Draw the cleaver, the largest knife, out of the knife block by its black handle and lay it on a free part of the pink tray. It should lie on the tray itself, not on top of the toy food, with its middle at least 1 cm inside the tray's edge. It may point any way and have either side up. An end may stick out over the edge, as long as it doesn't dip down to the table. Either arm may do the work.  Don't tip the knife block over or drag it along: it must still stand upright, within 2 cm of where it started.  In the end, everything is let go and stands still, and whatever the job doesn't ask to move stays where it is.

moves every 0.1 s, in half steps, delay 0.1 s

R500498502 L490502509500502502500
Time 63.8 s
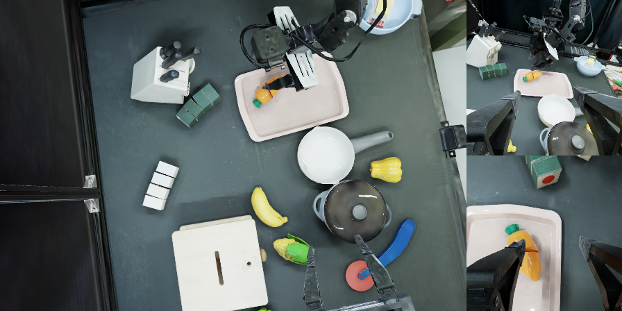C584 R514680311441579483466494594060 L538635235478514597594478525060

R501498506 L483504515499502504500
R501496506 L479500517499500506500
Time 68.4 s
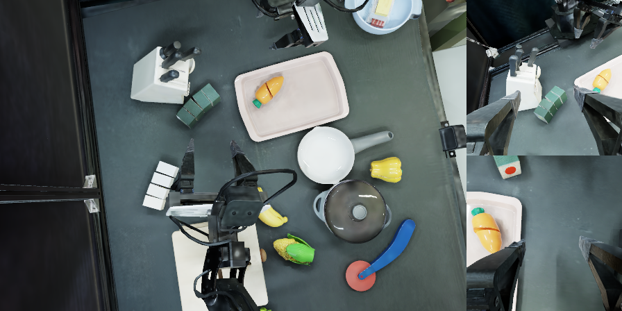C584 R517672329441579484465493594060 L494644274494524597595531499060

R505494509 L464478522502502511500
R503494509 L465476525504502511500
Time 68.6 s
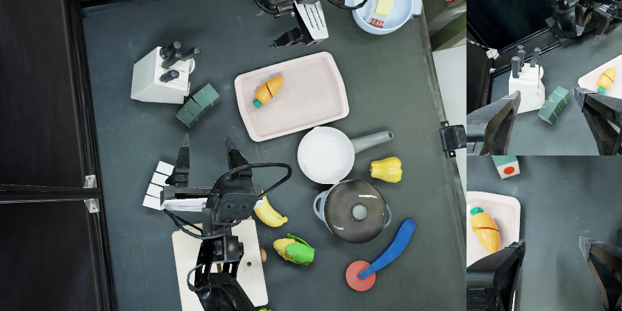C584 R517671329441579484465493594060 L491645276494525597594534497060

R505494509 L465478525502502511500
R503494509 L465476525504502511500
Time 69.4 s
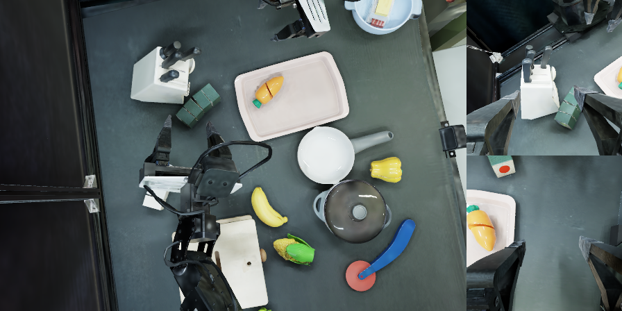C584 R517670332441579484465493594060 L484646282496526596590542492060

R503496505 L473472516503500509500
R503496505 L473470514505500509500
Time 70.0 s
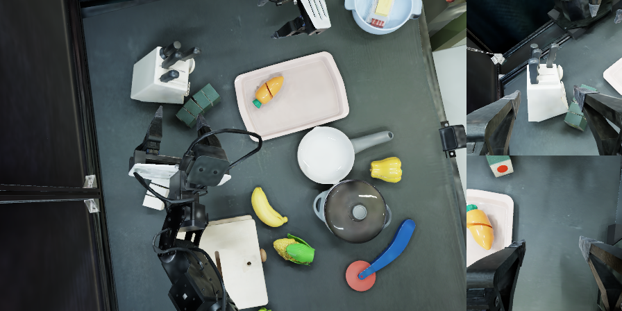C584 R518669333441579484465493594060 L480647286497528596588546489060

R504498503 L482466509505498505500
R502496502 L484466510505498505500
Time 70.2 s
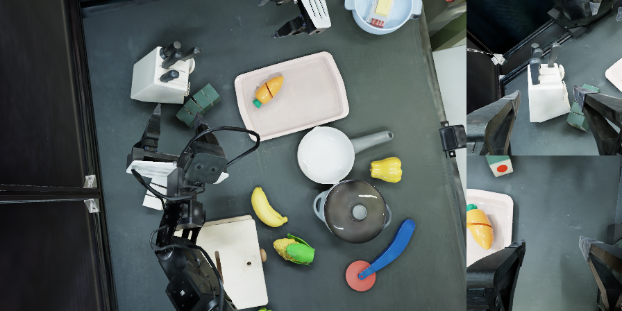C584 R518669333441579484465493594060 L480648287498528596588547488060

R502498502 L485466508505498505500
R502498502 L487468508505498505500
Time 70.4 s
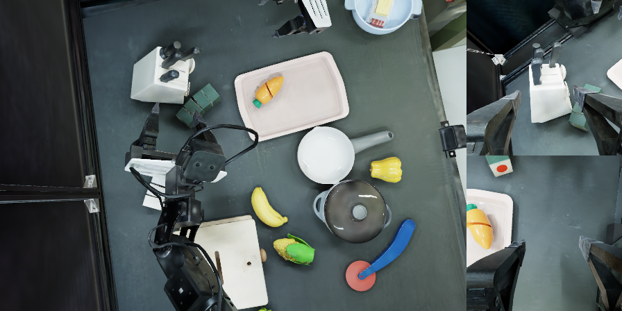C584 R518669333441579484465493594060 L479648287498528596587547488060

R502498502 L487468508506498503500
R502498502 L486466510508498503500
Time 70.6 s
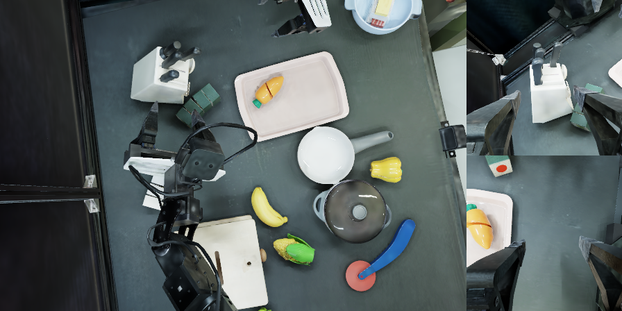C584 R518669334441579484465493594060 L479648288498529596587548488060

R501498504 L486466510508498503500
R502498502 L486466510506498503500
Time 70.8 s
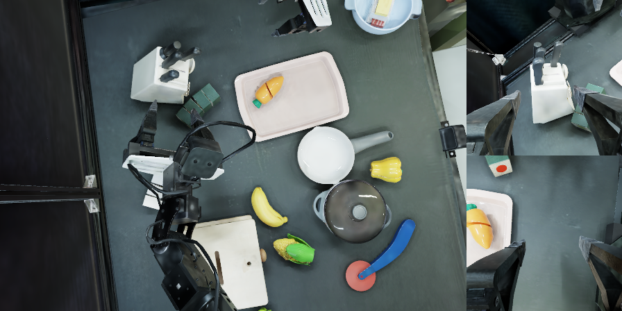C584 R518669334441579483465494594060 L478648289498529596587548488060

R501498504 L486466512505498505500
L488466512505498505500
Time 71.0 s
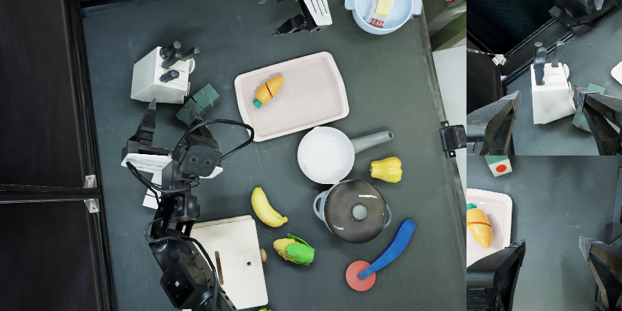C584 R518669334441579483465494594060 L477648289498529596587548488060

L488466510506498503500
L490464509508498503500
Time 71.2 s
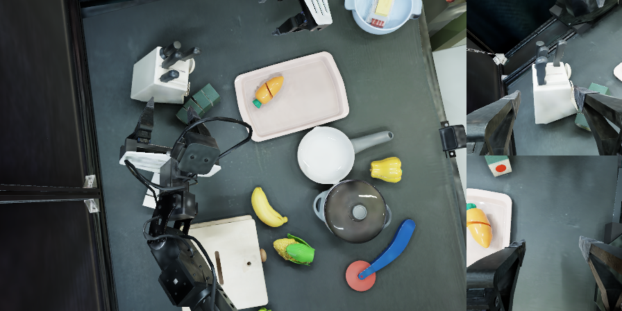C584 R518669334441579483465494594060 L477649290497529596586549488060

L493464505508498503500
L493462505508498503500
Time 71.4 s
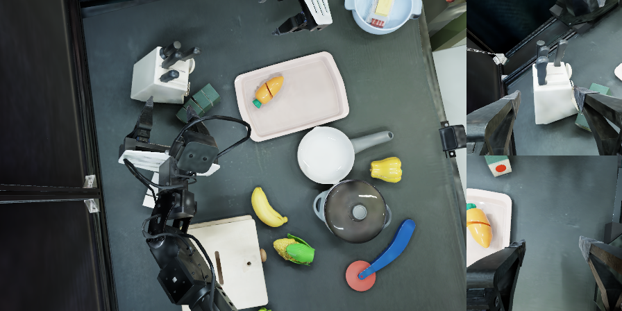C584 R518669334441579483465494594060 L476649290497529596587549488060

L495462505508500503500
L495462505506500503500
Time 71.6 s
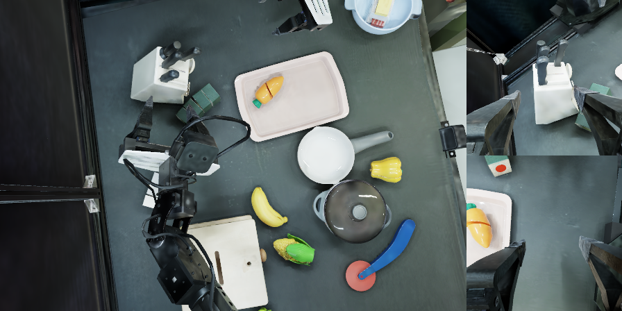C584 R518669334441579483465494594060 L476649290497529596587549488060

L497468504506500503500
L496476499
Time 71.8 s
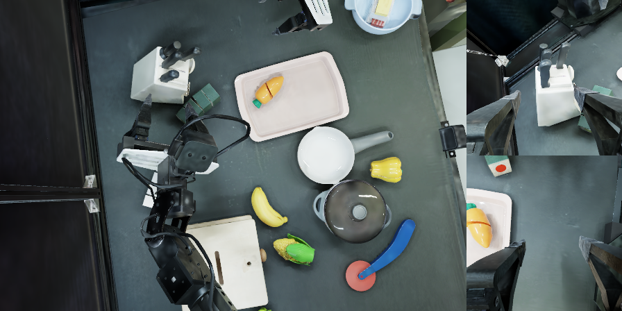C584 R518669334441579483465494594060 L476647291497528596586549488060

L500478500
L500480500
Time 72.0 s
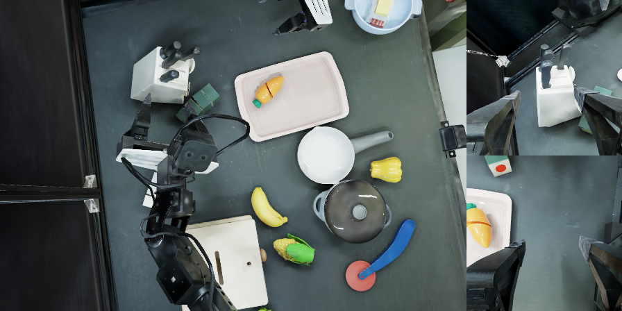C584 R518669334441579483465494594060 L476647291497527596586549489060

L500484500
L500488500
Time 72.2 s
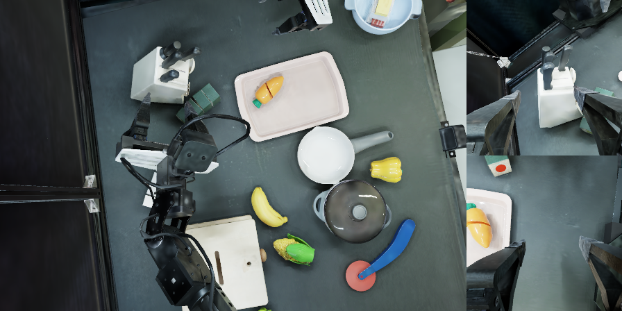C584 R518669334441579483465494594060 L476646291497527596586549489060

L500494500
hold
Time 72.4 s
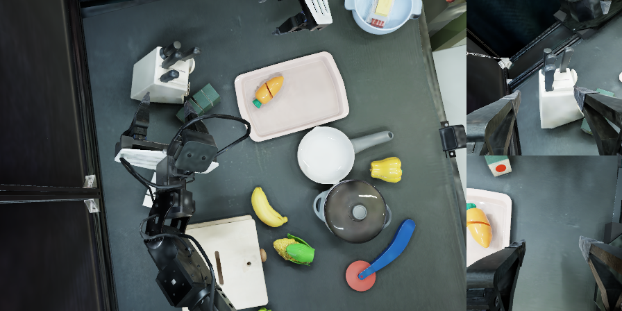C584 R518669334441579483465494594060 L476645291497526596586550489060

hold
hold
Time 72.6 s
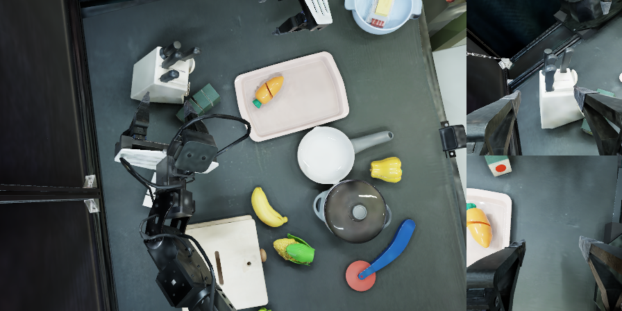C584 R518669334441579483465494594060 L476645291497526596586550489060

hold
L501506508
L501510516
L501522531
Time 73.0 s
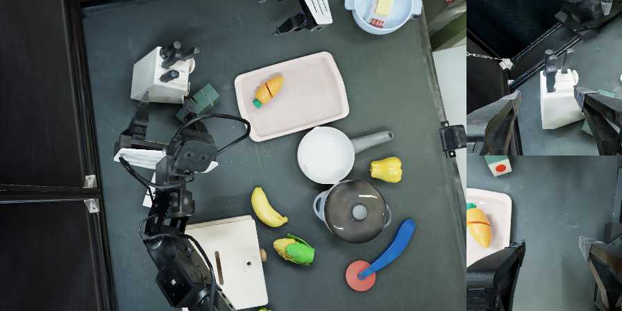C584 R518669334441579483465494594060 L475644291496526597586550490060

L502536539
L510546538
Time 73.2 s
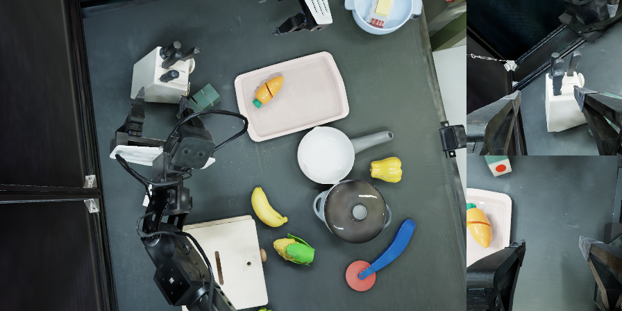C584 R518669334441579483465494594060 L474643293495524597585551491060

L509546534
L507542530
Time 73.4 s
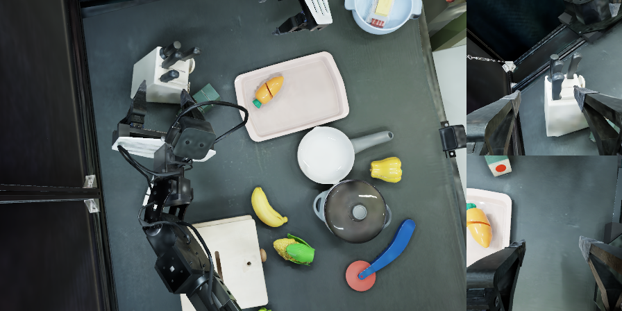C584 R518669334441579483465494594060 L475644296496524597585551491060

L504540527
L504538523
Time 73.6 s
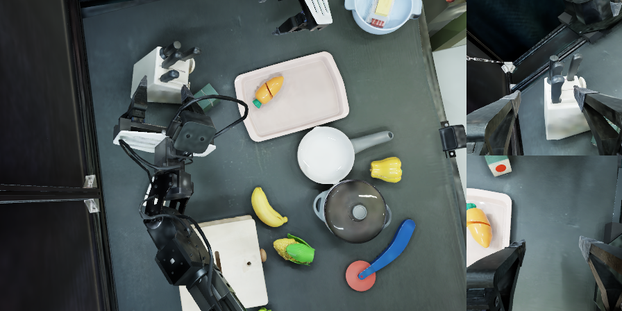C584 R518669334441579483465494594060 L474645298496524597585552491060

L507536519
L507536517495500495500
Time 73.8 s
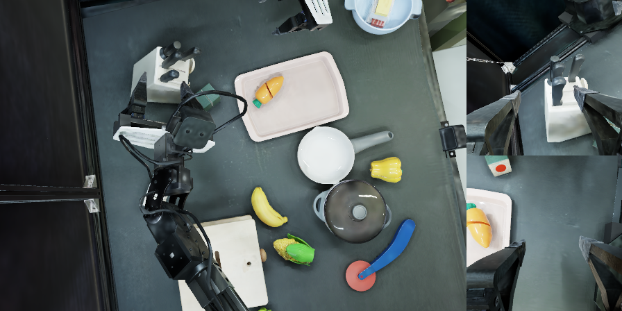C584 R518669334441579483465494594060 L474646300496524597585552491060

L505534519497500495500
L507536521
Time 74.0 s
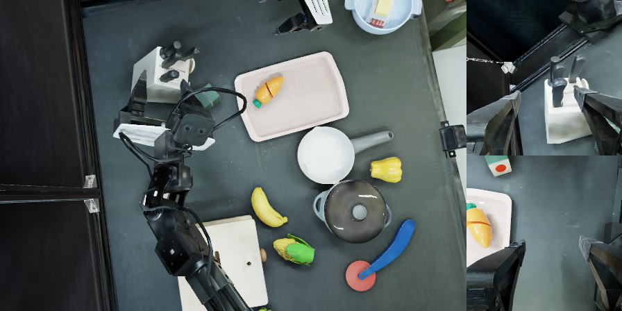C584 R518669334441579483465494594060 L474647301495524597585552491060

L509534518
L508530512
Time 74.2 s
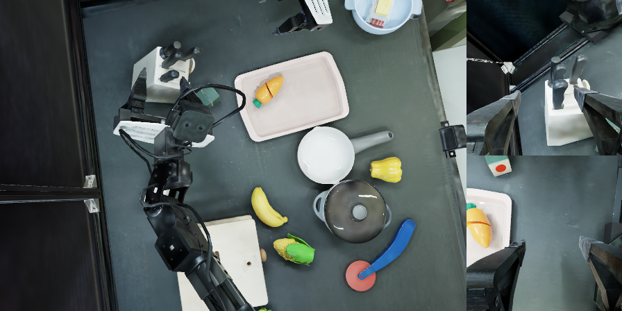C584 R518669334441579483465494594060 L474647302495524597585552491060

L507528507495500495500
L507530505495500495500
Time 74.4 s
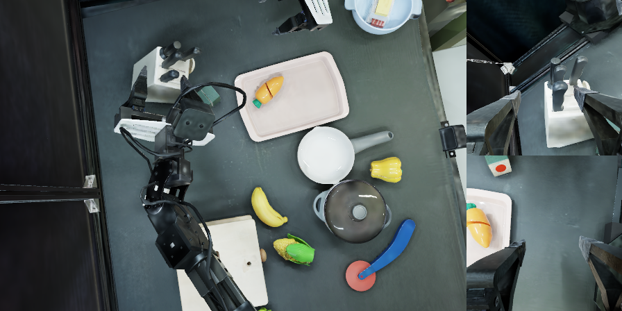C584 R518669334441579483465494594060 L474647302495524597585552491060

L507530505
L509530506
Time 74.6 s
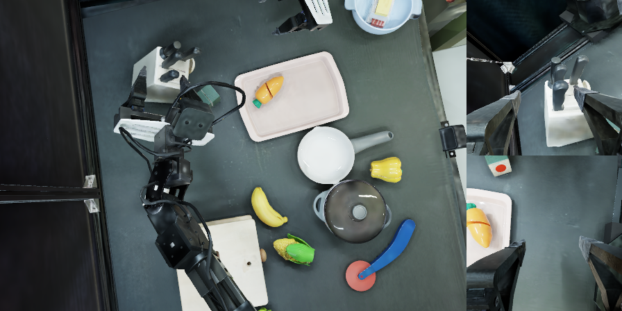C584 R518669334441579483465494594060 L474648302495525597585551491060

L508522503
L506512503
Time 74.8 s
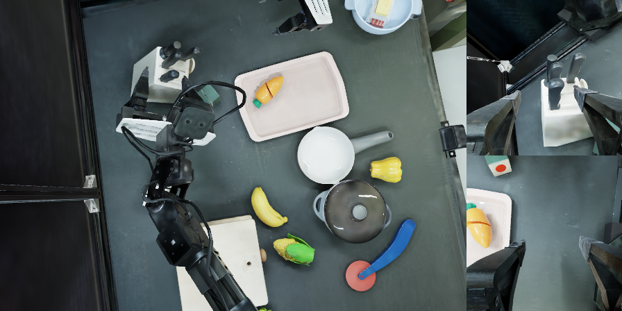C584 R518669334441579483465494594060 L474650303496526597586551491060

L502506500
L500504500
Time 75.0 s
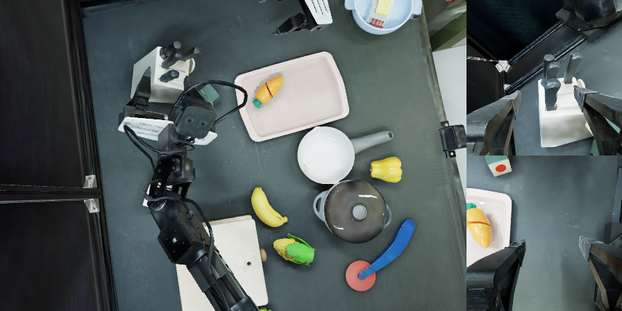C584 R518669334441579483465494594060 L475651303496526596586550490060

hold
hold
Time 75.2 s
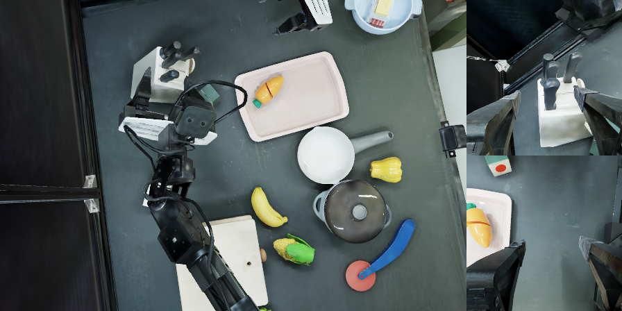C584 R518669334441579483465494594060 L475651303496526596586550490060

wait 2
L506498499500500500485
L510500500500500500485
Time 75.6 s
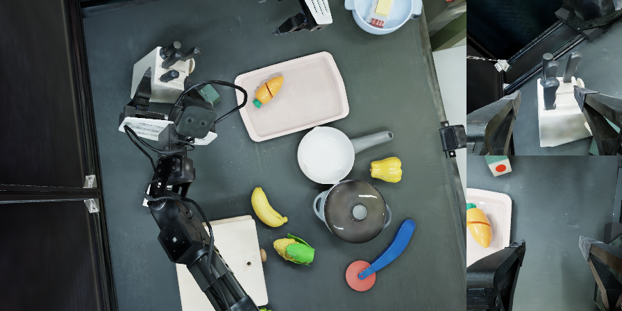C584 R518669334441579483465494594060 L475651303496526596586550490057

L509500497500500500460
L509500497500500500460
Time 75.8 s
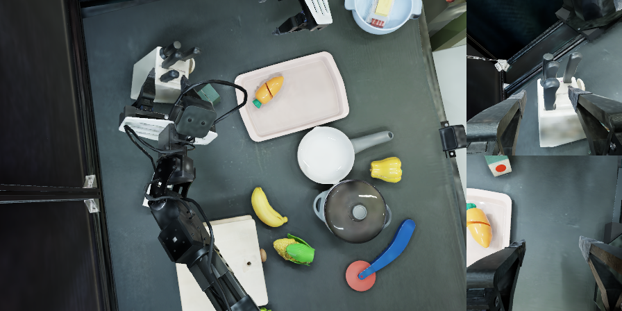C584 R518669334441579483465494594060 L475651303496526596586550490040

L507498497500500500467
L505498497500500502487
